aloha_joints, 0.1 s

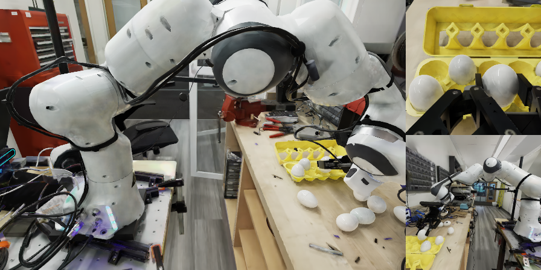R joints -22 55 25 -85 42 118 54, 676 158 73, -6 84 -54, 100 7 0, 44. Camera 207 -469 497, 4 89 -44, 100 -4 2
[-0.383, 0.959, 0.431, -1.476, 0.728, 2.054, 0.938, 0.50]

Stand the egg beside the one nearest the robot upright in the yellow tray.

[-0.377, 0.983, 0.427, -1.460, 0.729, 2.062, 0.927, 0.34]
